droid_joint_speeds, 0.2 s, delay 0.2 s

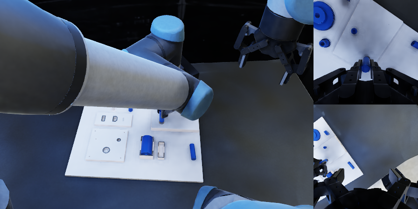R joints -204 -117 117 -90 -91 18, 326 -252 309, 0 -1 -100, -67 -74 1, 85. L joints -230 -74 116 -132 -90 17, 433 -53 75, 0 0 -100, -92 -39 0, 15. Camera -101 42 717, 65 -9 -75, -12 -99 2

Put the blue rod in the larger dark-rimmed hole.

[0.00, 0.00, 0.00, 0.00, 0.00, 0.00, 0.00, 0.09, -0.20, 0.24, -0.04, 0.00, -0.50, 1.00]
